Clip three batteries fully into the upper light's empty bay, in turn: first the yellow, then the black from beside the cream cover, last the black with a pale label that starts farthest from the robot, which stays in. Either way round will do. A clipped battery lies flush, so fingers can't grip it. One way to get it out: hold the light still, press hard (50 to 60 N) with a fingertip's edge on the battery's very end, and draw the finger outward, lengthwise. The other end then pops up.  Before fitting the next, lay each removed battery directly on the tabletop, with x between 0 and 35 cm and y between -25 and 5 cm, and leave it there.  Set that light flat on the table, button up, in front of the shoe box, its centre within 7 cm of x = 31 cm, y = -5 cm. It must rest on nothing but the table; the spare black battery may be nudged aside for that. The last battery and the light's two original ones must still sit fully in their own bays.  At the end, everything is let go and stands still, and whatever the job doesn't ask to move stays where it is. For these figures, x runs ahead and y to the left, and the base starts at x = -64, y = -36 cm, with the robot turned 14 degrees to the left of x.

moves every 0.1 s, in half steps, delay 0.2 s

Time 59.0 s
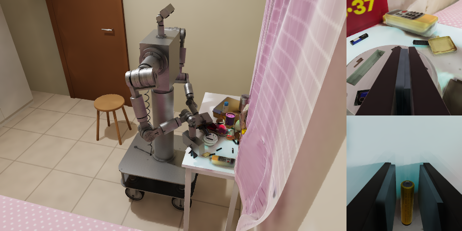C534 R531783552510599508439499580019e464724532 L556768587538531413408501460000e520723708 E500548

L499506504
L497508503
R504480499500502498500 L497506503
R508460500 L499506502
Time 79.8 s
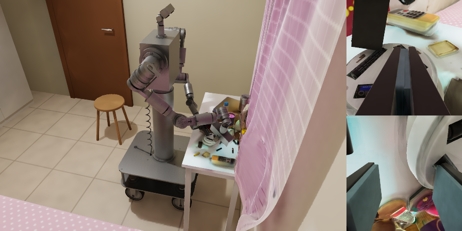C534 R573773579502586551438461568039e509706537 L556768587538531413408501460000e520723708 E500548

R501504496 L497506503
R499504496 L499506502
R499504496 L499506502
R501504496 L497506503
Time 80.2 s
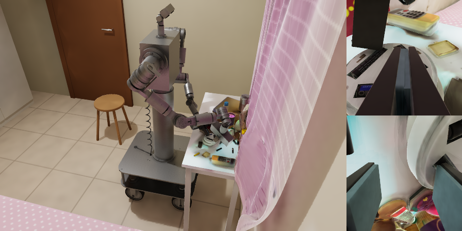C534 R573773579502586551438461568039e509706537 L556768587538531413408501460000e520723708 E500548

R500506492 L497506503
R499508490 L499506502
R500508492 L498506500
R500506490 L496506501
R500506490 L497506503
R500506494 L499506502
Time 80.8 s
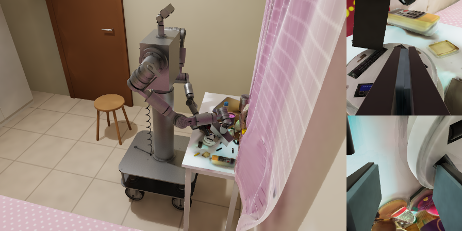C534 R573773579502586552438461568039e509706537 L556768587539531413408501460000e520723708 E500548

R500506494 L499506502
R498506492 L497506503
R499506494 L497506503
R500504494 L497506503
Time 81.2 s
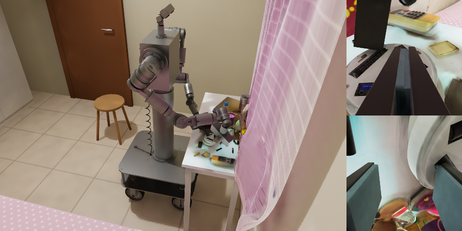C534 R573773578502585552438460568039e509706537 L556768587539531413408501460000e520723708 E500548

R500504494 L497506503
R499506494 L497508503
R499506494 L497508503
R500506494 L499506502
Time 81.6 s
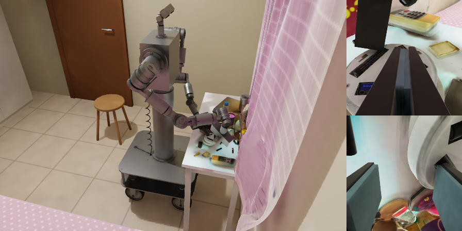C534 R573773578502586552438461568039e509706537 L556768587539531413409501460000e520723708 E500548

R499506494 L499506502
R499504494 L497506503
R500504494 L497506503
R499506496 L497508503
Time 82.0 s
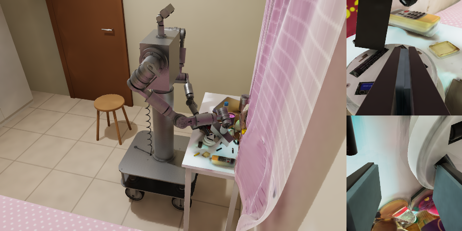C534 R573773578502586552438461568039e509706537 L556768587539531413409501460000e520723708 E500548

R499506496 L497508503
R500504494 L498506500
R500498498 L499506502
R500490502 L497506503
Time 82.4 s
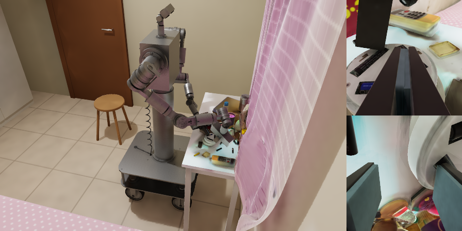C534 R573773578502586552438461568039e509706537 L556768587539531413409501459000e520723708 E500548

R501488506 L497506503
R504488507 L499506502
R498486507500504498500 L497508503
R493486504500510500500 L495506503
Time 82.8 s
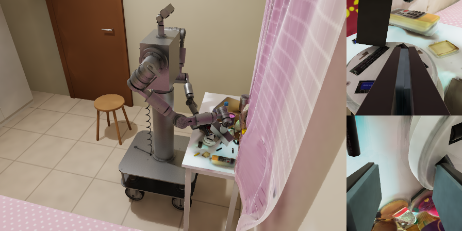C534 R573772578502587550437462568039e509706537 L556768587539531413408501460000e520723709 E500548

R488494503500510502500 L490506502
R487500505502510500500 L488508503
R493502504502506500500 L490506502
L490506502
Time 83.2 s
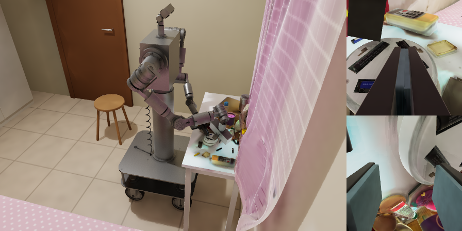C534 R571770579505587550441462572038e506709536 L555768587539531413408501460000e519723709 E500548

L494498500
L499490496
L501488496
L500484494
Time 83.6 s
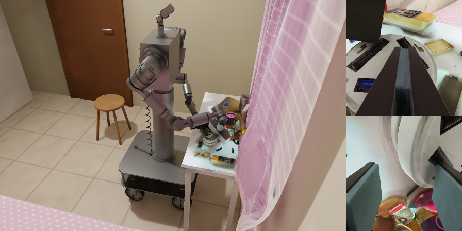C534 R570770579505586550443462572038e504710536 L554768587538532413408501460000e517724709 E500548

L504486491
L507492488
L508500490
L506506492
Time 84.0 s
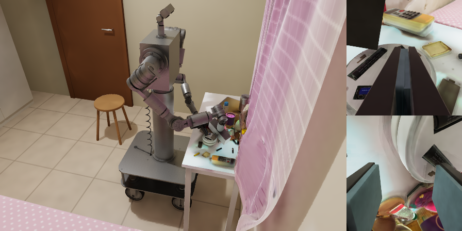C534 R570770579505586550443462572038e504710536 L554766586538533413408500460000e514724708 E500548

L501510498
L499512502
L497514505
L498516507
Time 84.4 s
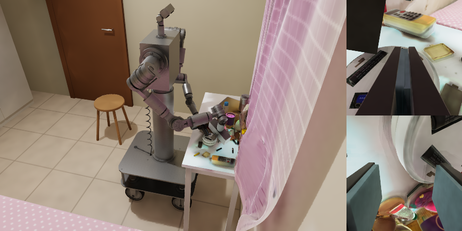C534 R570770579505586550443462572038e504710536 L555767585538533413408500460000e517723706 E500548

L498516507
L497514505
L499510504
L499508504
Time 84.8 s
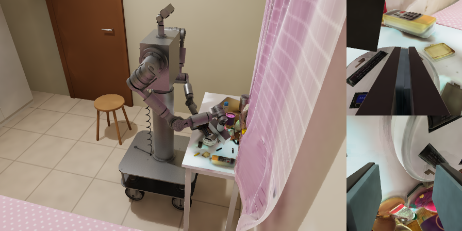C534 R570770579505586550443462572038e504710536 L555768585538531413408501460000e520722706 E500548

L499508502
L499506502
L499506502
L499506502
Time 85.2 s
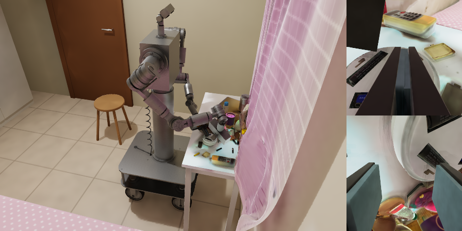C534 R570770579505586550443462572038e504710536 L555768585538530413408500460000e520722706 E500548

L499508504
L499508504
L499506502
R499504496498502500500 L499506502
R498508492498504499500 L499506502
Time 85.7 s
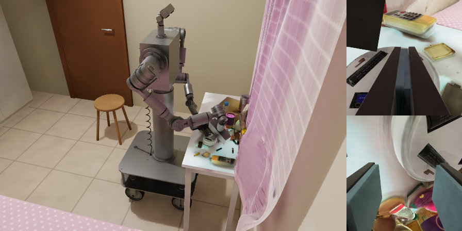C534 R570770579505586550443462572038e504710536 L555768585538531413408500460000e520722706 E500548

R498508492 L499506502
R496510493500504500500 L499506504
R499508496 L499508504
R500506498 L499508502
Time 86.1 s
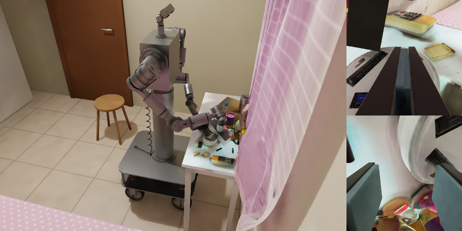C534 R570771578507587549444463574038e503711535 L555768585538531413408500460000e520722706 E500548

R500506498 L499506502
R498506499 L499506502
R497506497 L499508504
R497508497 L497508505
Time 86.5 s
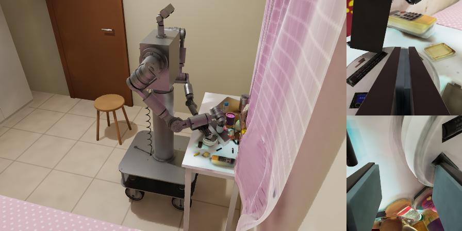C534 R570772577508587549445463575038e502711535 L555768585538531413408501460000e520722706 E500548

R499508494 L497508503
R498508492 L499510504
R496508493 L499510504
R496508491 L497510503
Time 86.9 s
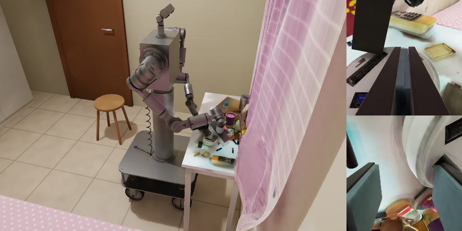C534 R570773577508586550445462575038e502711535 L555768585538530413408501460000e520722706 E500548

R498508490 L497508505
R497508488 L499508504
R497508488 L499508502
R497508488 L497508503
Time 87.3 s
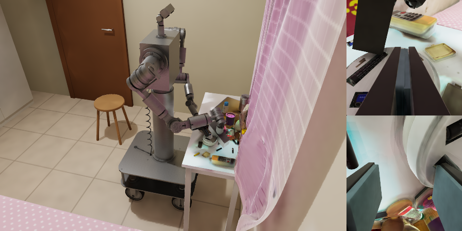C534 R571773577509586551446461574039e501712535 L555768585538530413408501460000e521722706 E500548

R498506490 L497508505
R498506492 L497510505
R499506494 L499508504
R498506492 L499508502
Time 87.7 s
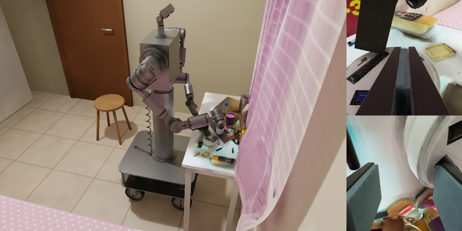C534 R571773577509585552446461574039e501712534 L555768585539530413408501460000e521722706 E500548

R500500500500500500500 L500500500
hold
R499504494 L499506502
R499504494 L499506502
R499504496 L499506502
R499504496 L499506502
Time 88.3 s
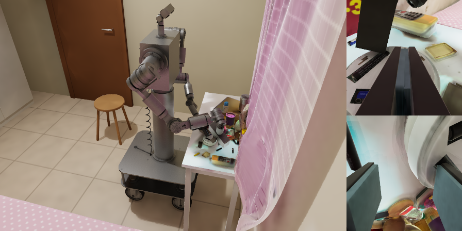C534 R571773576509585551446461575039e501712534 L555768585538531413408501460000e520722706 E500548

R499504496 L499506502
R499504496 L498506500
R497504497 L497506503
R497504497 L499506502
R499504496 L499506502
R499504496 L499504502
R499504496 L499506502
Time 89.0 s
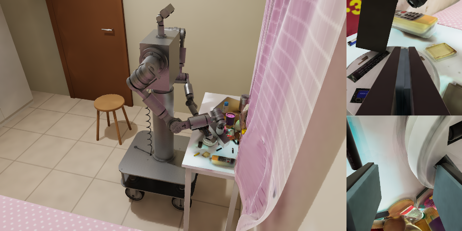C534 R571773576509585551446461575039e501712534 L555768585538531413408501460000e520722706 E500548

R499504496 L497506503
R497504497 L499506502
R497504497 L499508502
R497506495 L497510503
R496506493 L497512505
